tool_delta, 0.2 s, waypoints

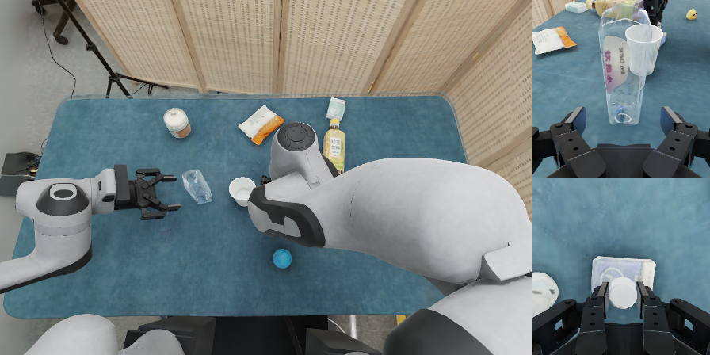R 55 782 259, -1 100 -1, 98 0 -21, 27. L -249 761 256, 82 53 23, 27 0 -96, 75. Camera 843, 1 93 37, 100 -1 0

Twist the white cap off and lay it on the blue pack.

R501500505500501500473 L500500500500500500499
